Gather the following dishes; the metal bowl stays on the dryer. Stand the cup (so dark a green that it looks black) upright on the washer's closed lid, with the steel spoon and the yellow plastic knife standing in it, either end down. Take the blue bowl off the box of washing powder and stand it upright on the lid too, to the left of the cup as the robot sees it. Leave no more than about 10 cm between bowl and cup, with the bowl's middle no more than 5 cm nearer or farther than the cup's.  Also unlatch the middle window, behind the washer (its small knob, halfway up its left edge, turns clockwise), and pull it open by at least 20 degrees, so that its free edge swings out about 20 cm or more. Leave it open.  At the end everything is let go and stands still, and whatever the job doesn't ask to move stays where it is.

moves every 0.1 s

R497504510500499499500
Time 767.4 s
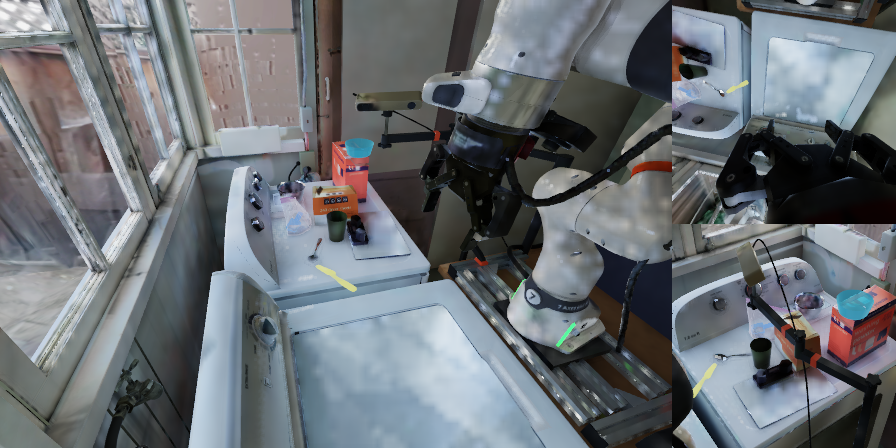C533 R544564341485599508539514409088e664499383

R493509519
R489514532501498498500
R485518541502497497500
R482520546502496497500
R481521547502496498500
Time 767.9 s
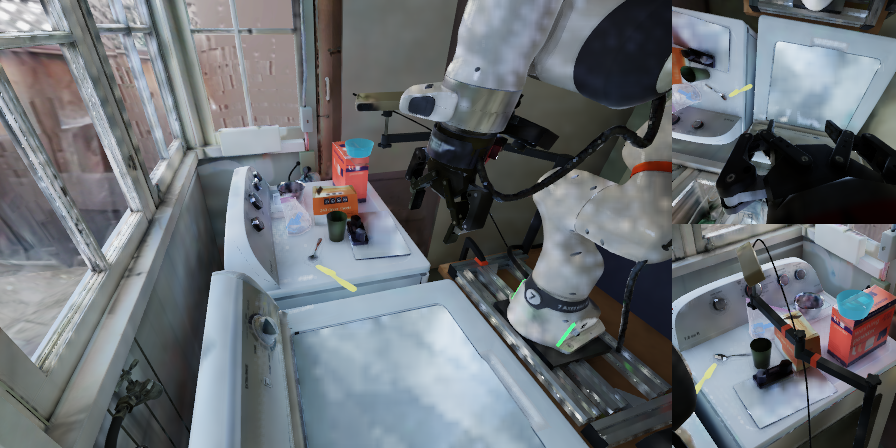C533 R541569351489599508541512409088e662498383

R480521546502496498500
R481520546503496498500
R482520545503496498500
R482520545503495498500
R482520546502495498500
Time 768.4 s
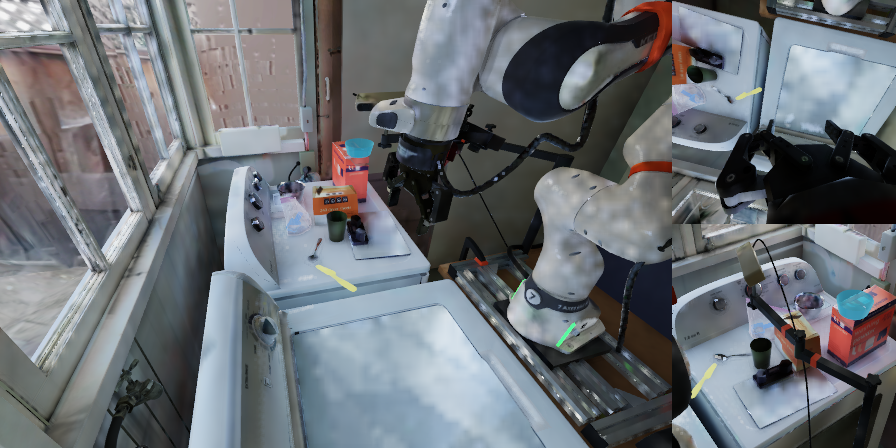C533 R536577367493599509545511411088e657496383

R482520546502496498500
R482520547503496498500
R482519546503496498500
R482519546503495497500
R481518546503495497500
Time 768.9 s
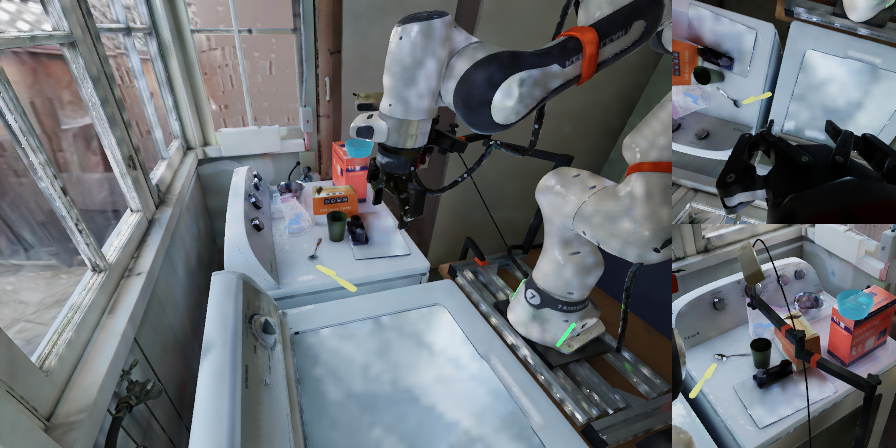C533 R531585383497599510548510413088e650494383

R479516547503496497500
R478515548503496497500
R478515548503496497500
R478516549503496497500
R478516549503496497500
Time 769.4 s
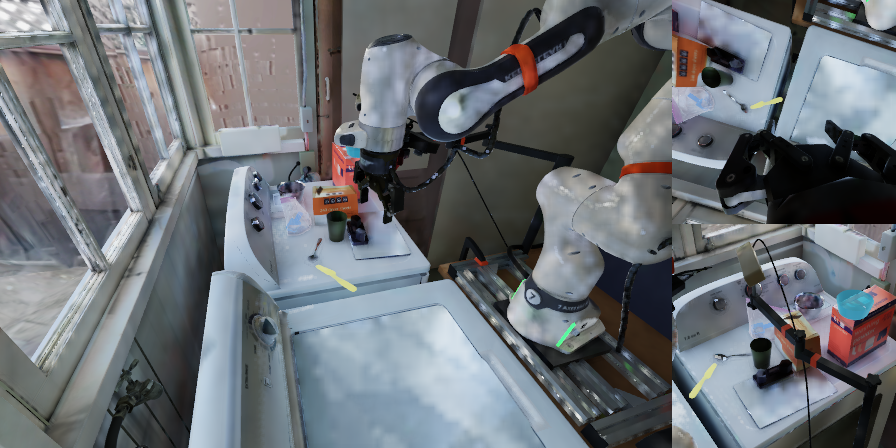C533 R526592398500599510552509415088e640492382

R478517549503495497500
R478516549503495496500
R479516549503495496500
R478516549503496496500
R478517548503496497500
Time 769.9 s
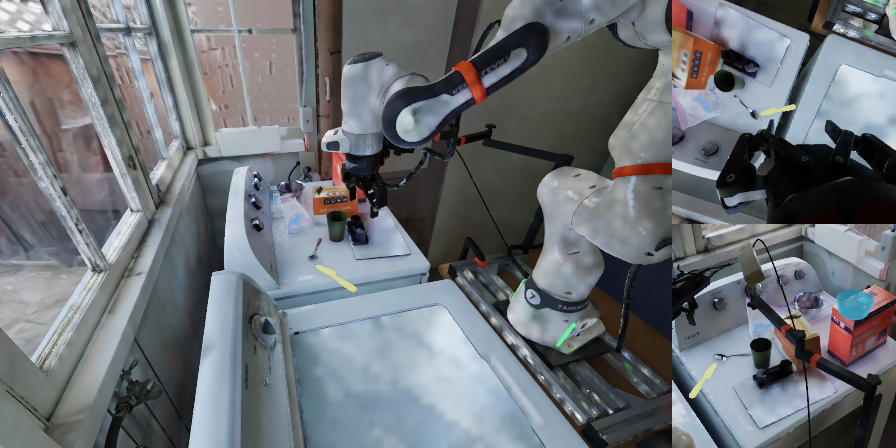C533 R520599415504599513556508417088e627492382

R478517548502496497500
R478518547501496497500
R478518546500496497500
R477518544500497497500
R477518544500497497500
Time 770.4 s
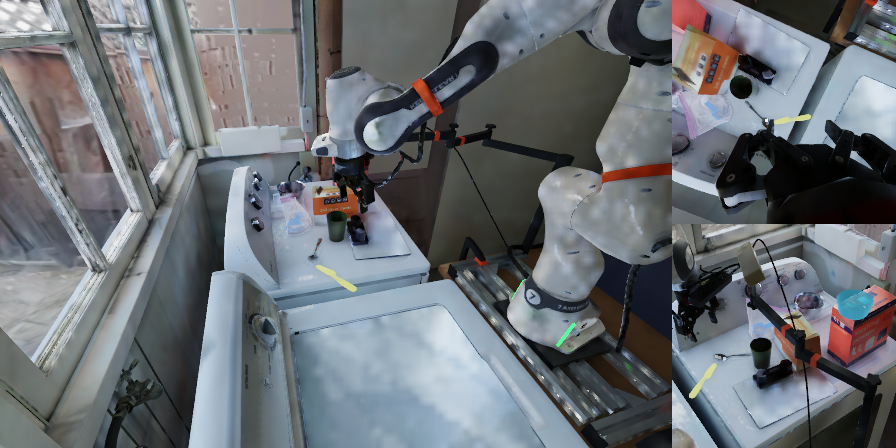C533 R515605431508598516560508420088e612494382

R476519543499497497500
R476519544499497497500
R476520545499497497500
R476520545500497497500
R477520545500497497500
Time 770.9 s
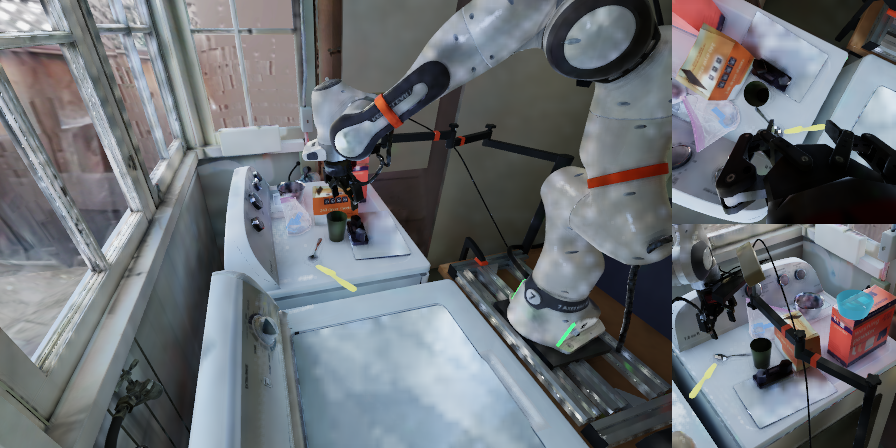C533 R510612445513598516562505422088e598499382

R477521545499496497500
R477521545499496498500
R478522544499497497500
R478522542499497497500
R482517529498498498500
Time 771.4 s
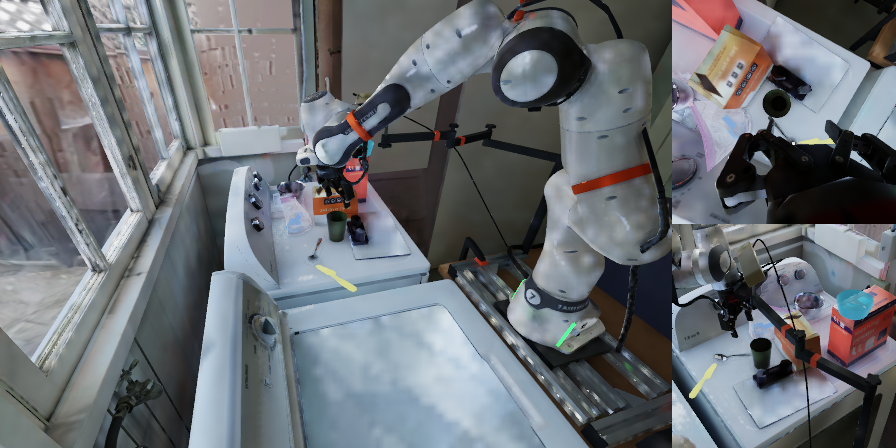C533 R504621463517597519565504424088e583509387

R484516525498498498500
R486514520497498498500
R488512519497498499500
R490510516497498499500
R492510512497498499500
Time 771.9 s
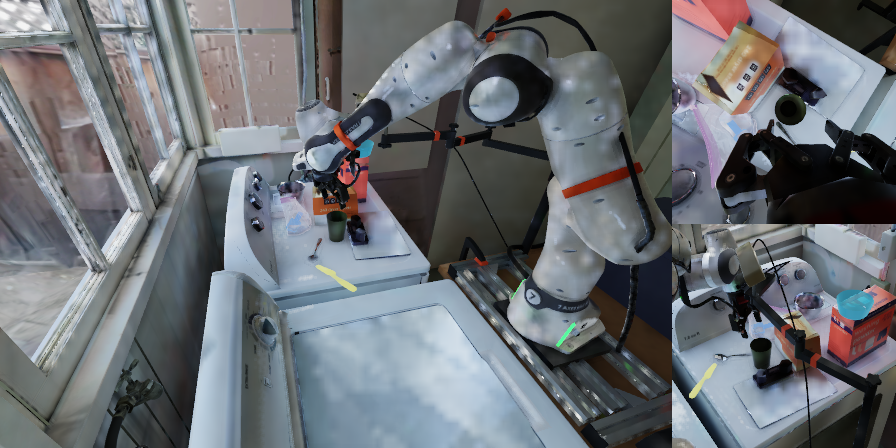C533 R502626470518596520567502426088e576515390

R494510508497499500500
R494509505497499500500
R495508504497499500500
R495507504497499501500
R495508505497499501500
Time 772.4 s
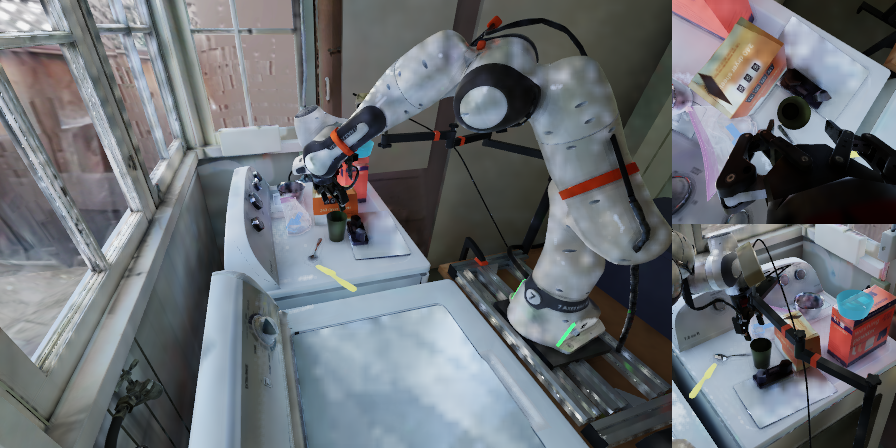C533 R501630472520596520568501426088e574518392

R495508505497499501500
R494506505497499501500
R493504503497499502500
R493501502497500502500
R493500501497500502500
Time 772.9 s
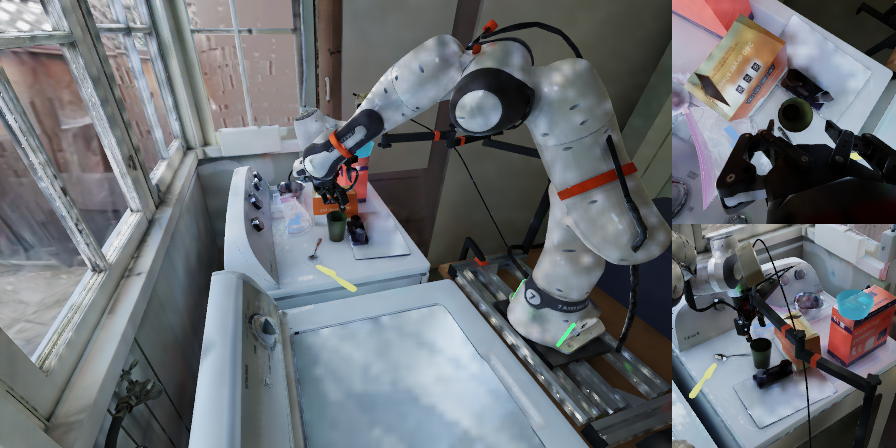C533 R502632474521596519568500427088e573520393

R494499501497500502500
R494500501497500502500
R496500501
R498500501
hold
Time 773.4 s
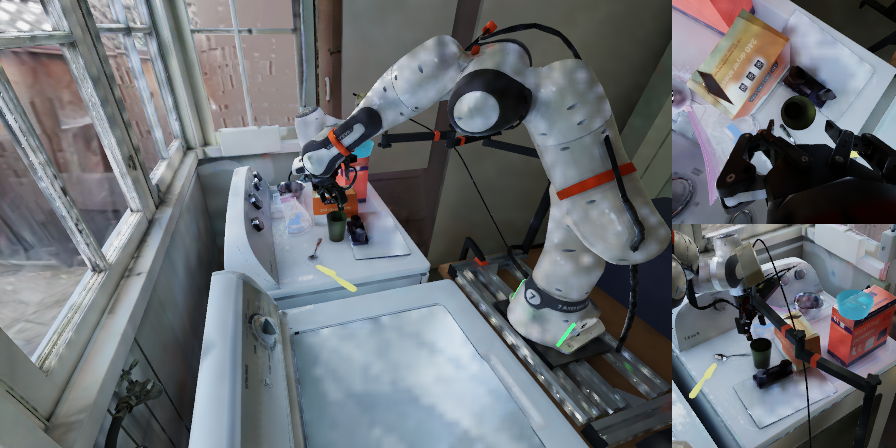C533 R500632474519597517568500427088e573520394

hold
hold
hold
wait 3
R500503499
R498506499
